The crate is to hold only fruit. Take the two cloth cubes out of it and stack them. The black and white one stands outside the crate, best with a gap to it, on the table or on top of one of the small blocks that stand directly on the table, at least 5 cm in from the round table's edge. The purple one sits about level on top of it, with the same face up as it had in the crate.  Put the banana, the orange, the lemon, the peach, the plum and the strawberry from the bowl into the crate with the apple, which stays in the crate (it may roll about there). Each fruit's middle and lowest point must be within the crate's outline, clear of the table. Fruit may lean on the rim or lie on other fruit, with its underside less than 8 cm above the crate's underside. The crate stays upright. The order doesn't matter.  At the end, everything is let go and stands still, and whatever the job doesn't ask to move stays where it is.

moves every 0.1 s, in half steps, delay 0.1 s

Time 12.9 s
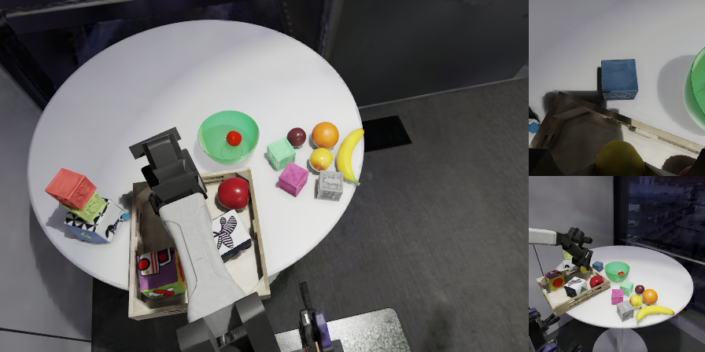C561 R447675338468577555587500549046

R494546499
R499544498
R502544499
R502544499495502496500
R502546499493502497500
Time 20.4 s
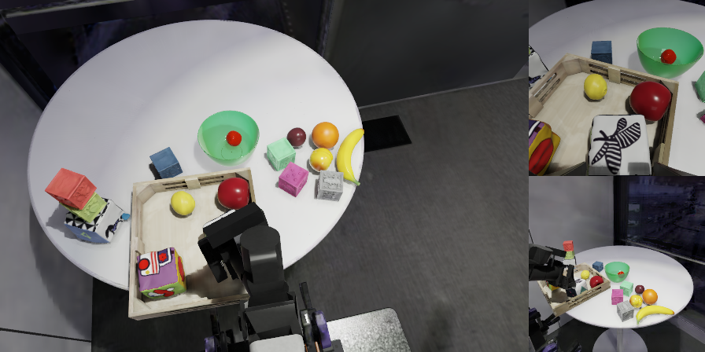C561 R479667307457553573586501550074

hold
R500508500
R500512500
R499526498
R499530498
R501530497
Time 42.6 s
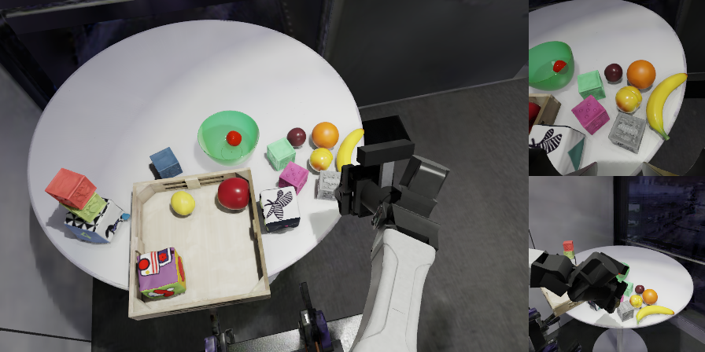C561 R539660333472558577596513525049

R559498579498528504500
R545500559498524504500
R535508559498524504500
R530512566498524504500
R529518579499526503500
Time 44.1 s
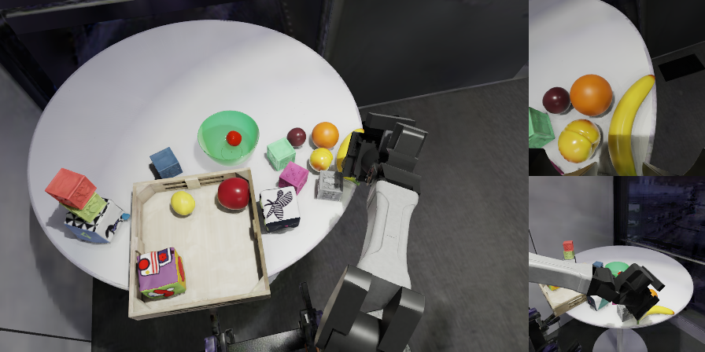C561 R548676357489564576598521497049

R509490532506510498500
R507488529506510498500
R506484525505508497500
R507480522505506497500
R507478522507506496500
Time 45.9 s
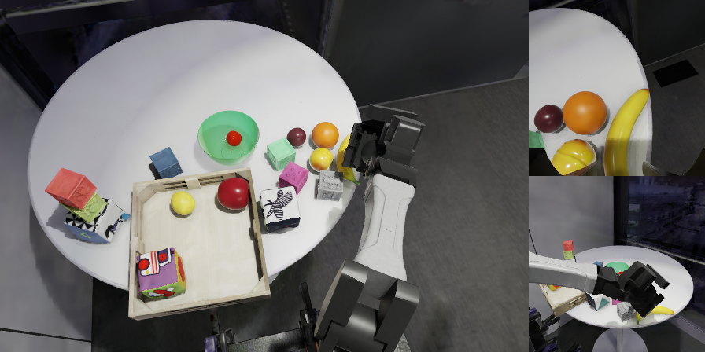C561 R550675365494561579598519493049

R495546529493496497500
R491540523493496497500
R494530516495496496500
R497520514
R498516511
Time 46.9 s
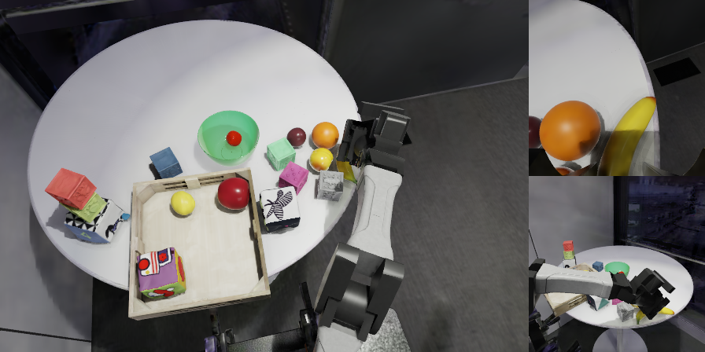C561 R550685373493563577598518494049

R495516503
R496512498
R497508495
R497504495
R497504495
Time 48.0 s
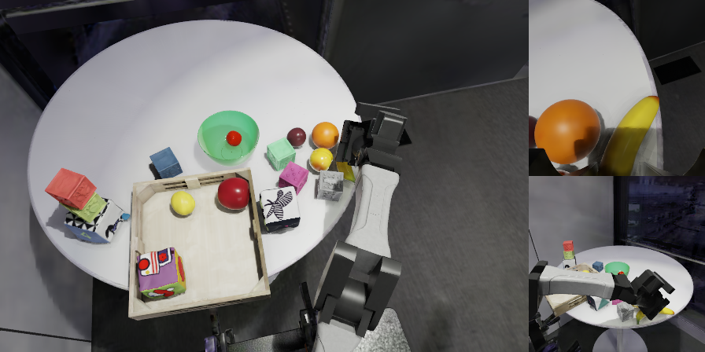C561 R549687373493564576598517494049

R500500500500500500494
R500500500500500500494
R500500500500500500488
R500500500500500500488
R500500500500500500488
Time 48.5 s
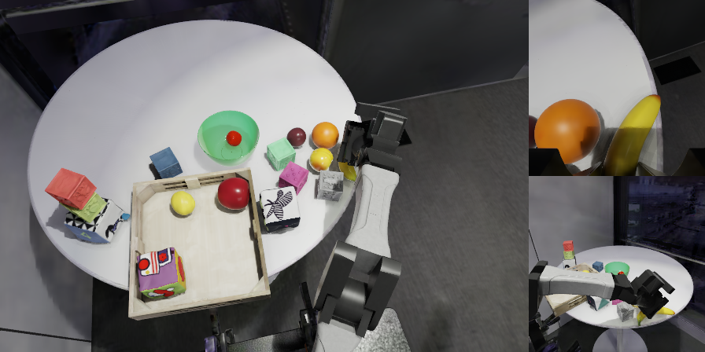C561 R549687373493564576598517494036

R500500500500500500488
R500500500500500500488
R500500500500500500488
R500500500500500500494
R500500500500500500494
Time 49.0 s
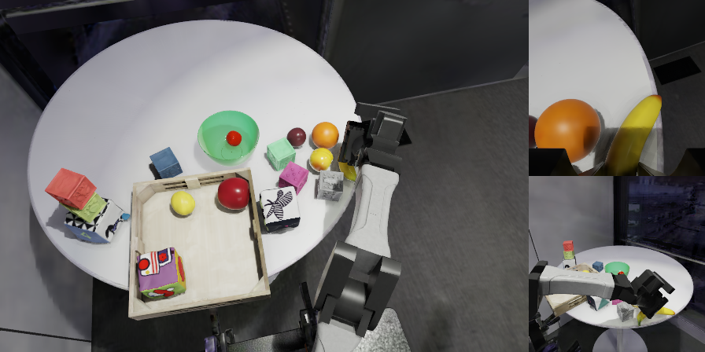C561 R549687373493564576598517494033

R500476500500500500494
R500454500500500500504
R498420501
R496398505
R483382496506500498500
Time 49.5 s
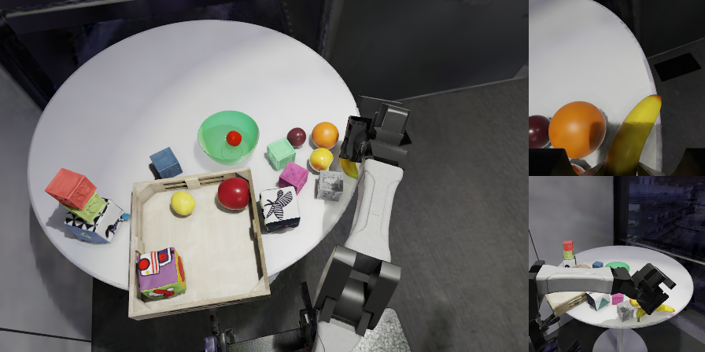C561 R548677372492567574598518494034

R471374492508500497500
R448382478506496498500
R434388471507494500500
R416400454503492501500
R404384438506490501500
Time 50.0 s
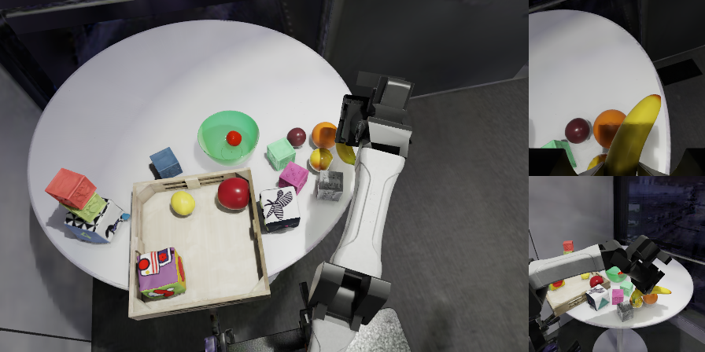C561 R538661367489568572598518498034

R408378437512492500500
R416390442513494501500
R427418444508496502500
R452452457
R452468457504498502500
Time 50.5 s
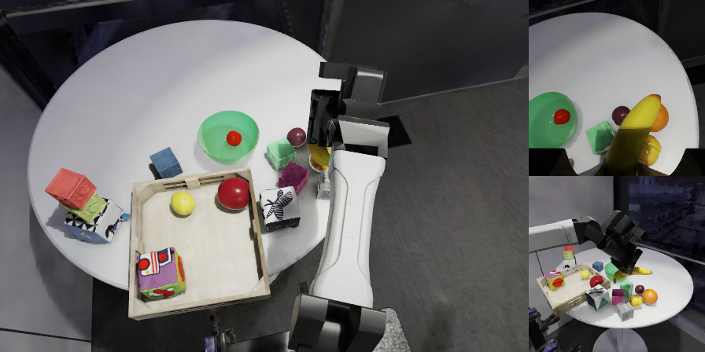C561 R520645358484565574598517507034

R444470453504498502500
R430462442504496502500
R443452455507498503500
R442452454508498502500
R442462449508498502500
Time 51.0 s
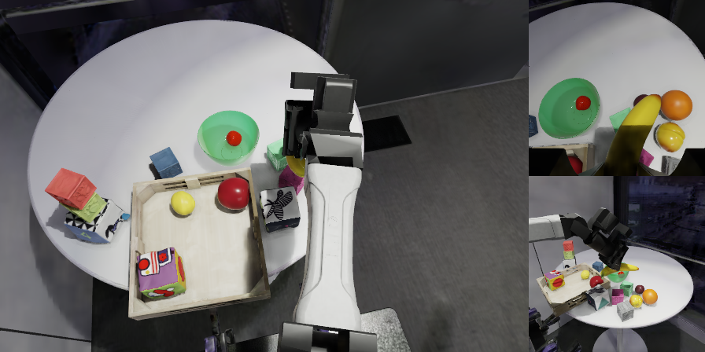C561 R509643351480566573598517511034

R434474440504498502500
R447476453
R447478453505498504500
R447486450507498503500
R437492441504498502500
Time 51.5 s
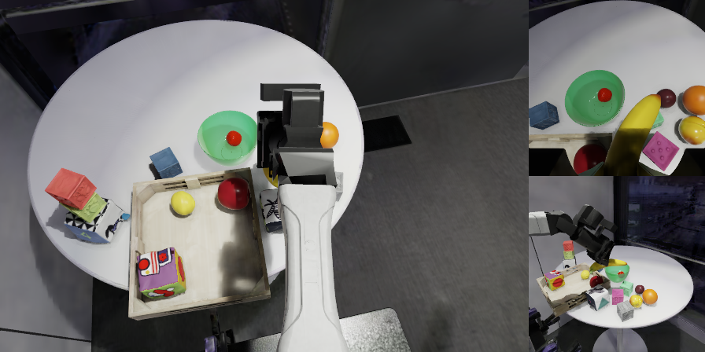C561 R496644343477566572597516516034

R448486452
R450490454505500504500
R450500451507500503500
R442510442502498503500
R453504452
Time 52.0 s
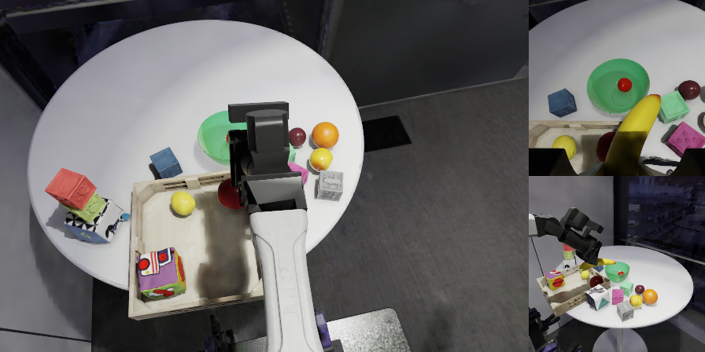C561 R483647335474566570596516521034

R456510457503500505500
R458518456505500504500
R450530447504500502500
R461520456
R467526459502500503500
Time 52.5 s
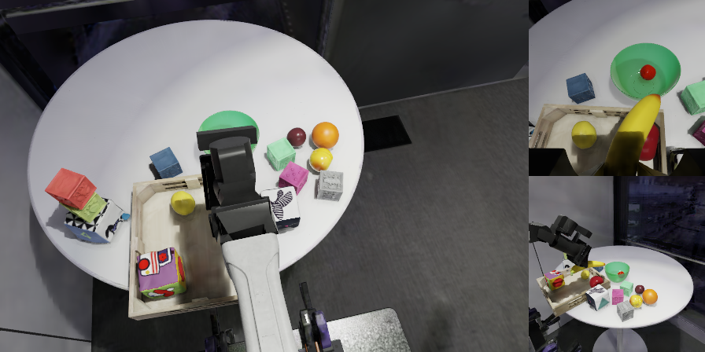C561 R471654327470566569595515527034

R472532463503500505500
R466548458503498505500
R474536462
R480542465
R486546474503502505500
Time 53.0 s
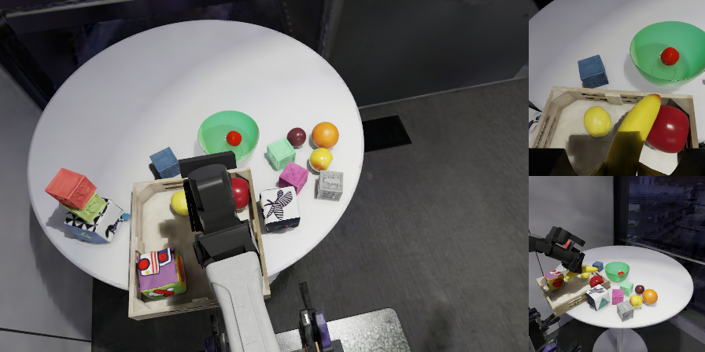C561 R465664323468565568594516530034

R484558470
R489546471
R497544476
R500542486
R505550485
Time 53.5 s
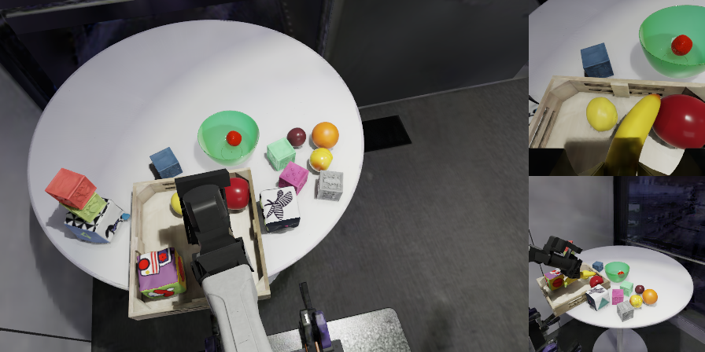C561 R462673321466563570594516531034

R504552483494504502500
R503550482493504500500
R505544482494504502500
R506540484494504502500
R506536484494504502500
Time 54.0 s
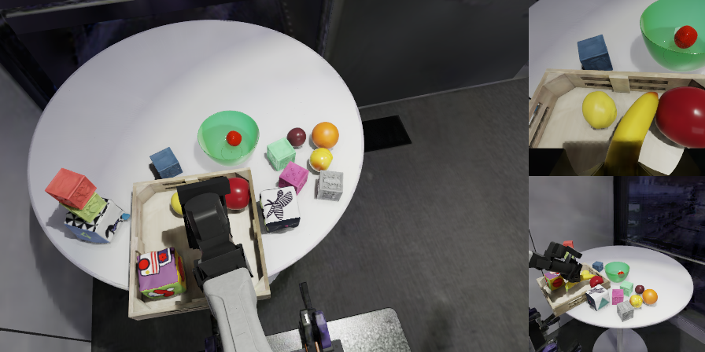C561 R461679321466563570594516531034

R508536486496504500500
R508534486
R506532484
R506528484
R505522485
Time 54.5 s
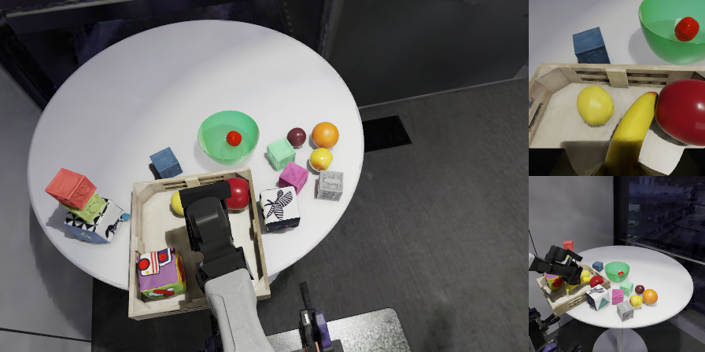C561 R462682320467563570594515530034

R505518485
R505516485
R505514485
R505514485
R504510488
R501502494
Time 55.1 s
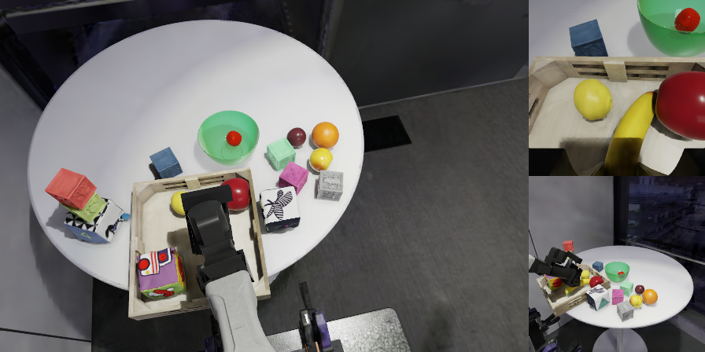C561 R462685319468565569594516529034

R500496500
R500494500
R500494500
R500494500
R501494502
R501494502
R500494500
R500494500
R500494500
R501494502
R499494503
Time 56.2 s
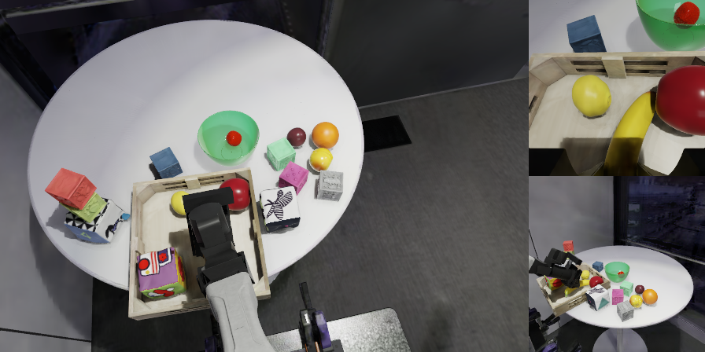C561 R462685318468565569594516529034

hold
hold
hold
R501498502501500502514
R501498502501500502514
R500498500500500500510
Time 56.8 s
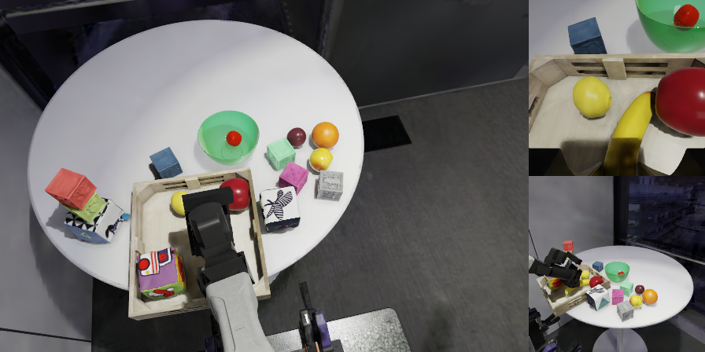C561 R462684319468564570594516529050

hold
R502504499
R501504497
R501504497
R502468499
R502434499
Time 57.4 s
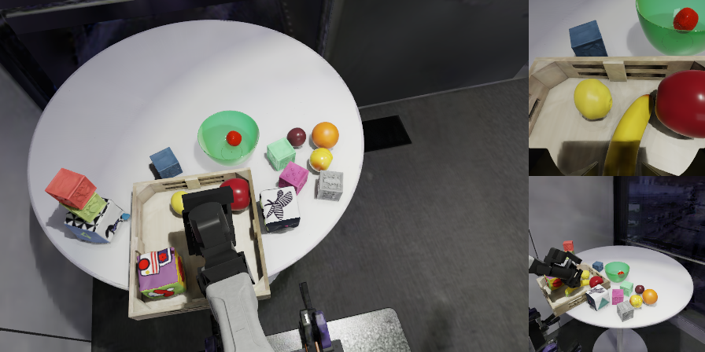C561 R463685317468566568594516528047

R504384514
R500342533513502506500
R510332539514506503527
R525342539510514501527
R546360542504518500515
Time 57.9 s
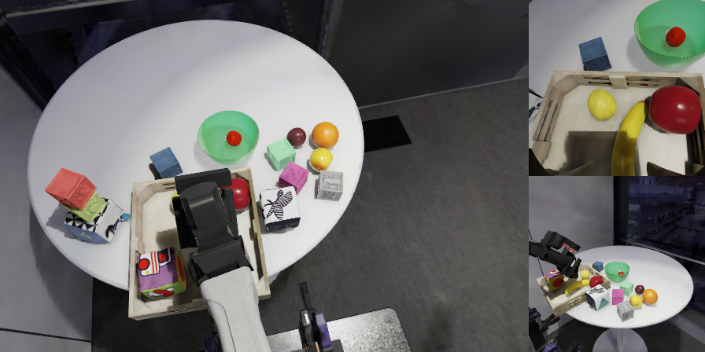C561 R464662317470569566595516526076

R560370547502522496500
R572398554502522496500
R572432558502518496500
R573470551495516496500
R574494550491514494500
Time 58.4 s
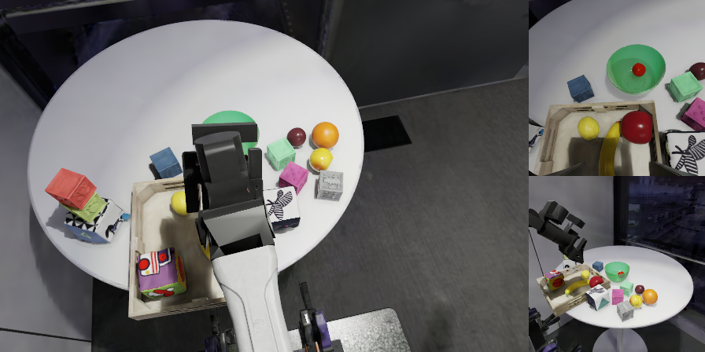C561 R478641324481569569598514512074

R575500555494510494500
R575502555496510493500
R576514553494510494500
R572524554494508494500
R572530554494508494500
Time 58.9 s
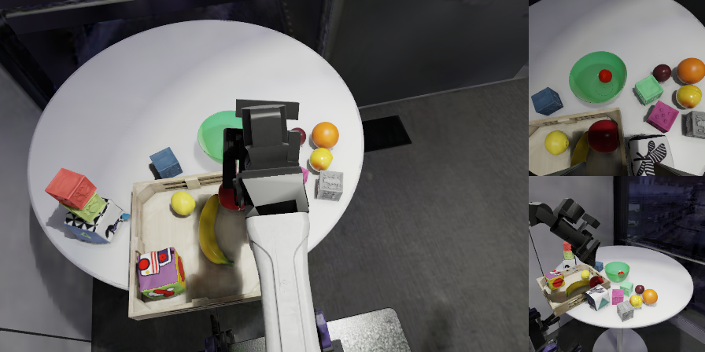C561 R495641333492572568599511501074

R571540552492508495500
R568544552492508495500
R566546553492508495500
R565550554492508495500
R565554554494508494500
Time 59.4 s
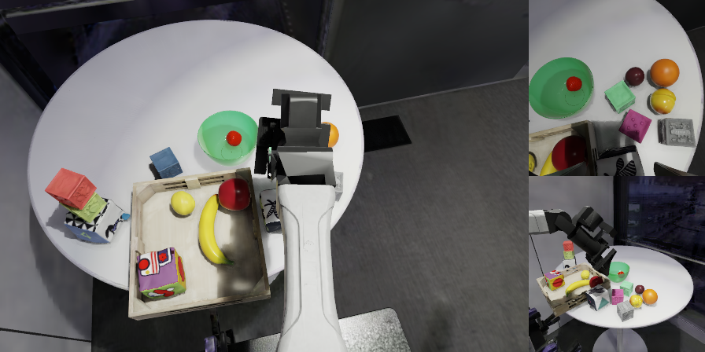C561 R508648341499576565599508492074

R565556551494510494500
R565558554494510494500
R565558558497510495500
R562558558497510495500
R548546543497506495500
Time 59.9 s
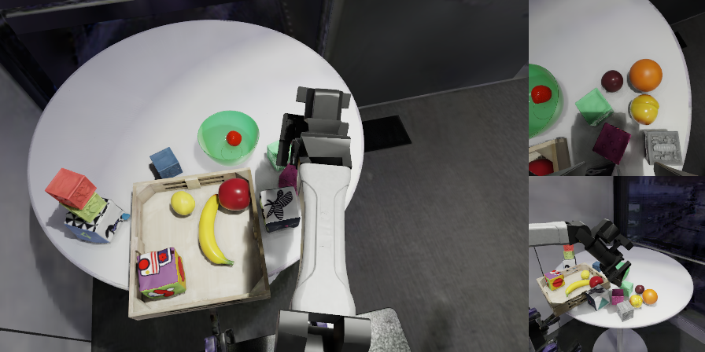C561 R519658349504578562599507485074

R539540539500504496500
R533536538
R532534539
R530538533
R527536528
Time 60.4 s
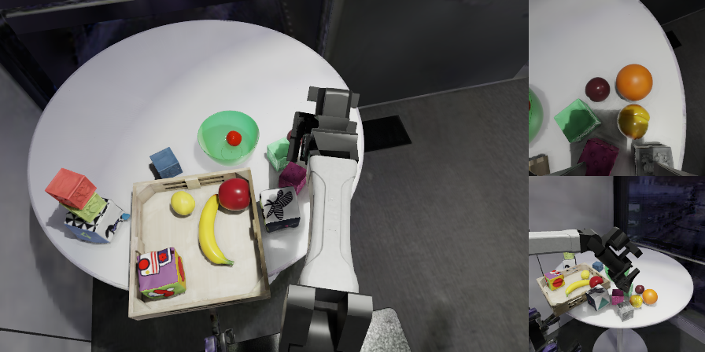C561 R524664354507579562598506482074

R524532527
R522528527
R522526527
R520528525
R520528525
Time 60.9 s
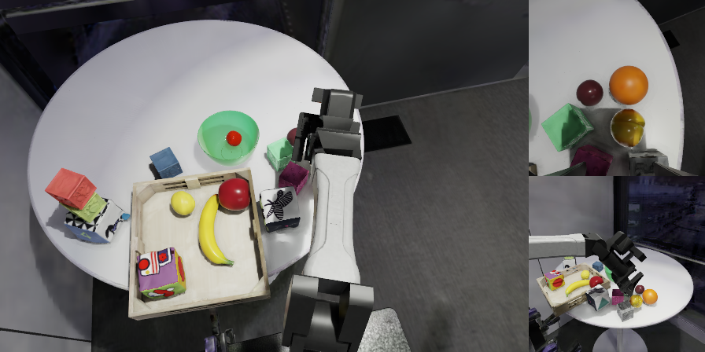C561 R527666356507579561598505482074

R517526523
R512522519
R511518517
R510516515
R510516515
R510516515
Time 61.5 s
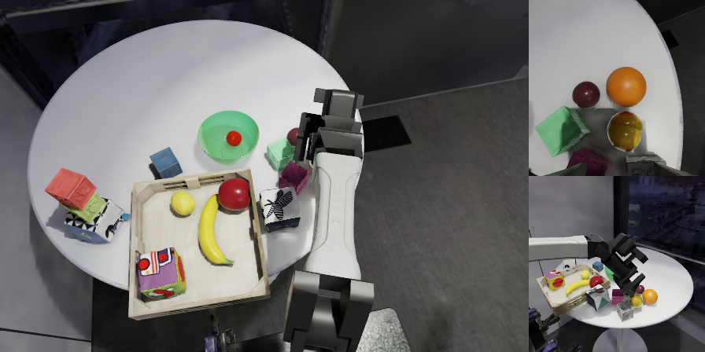C561 R528667358508578562598505482074

R509516511
R504512507
R502504503
hold
R498496501
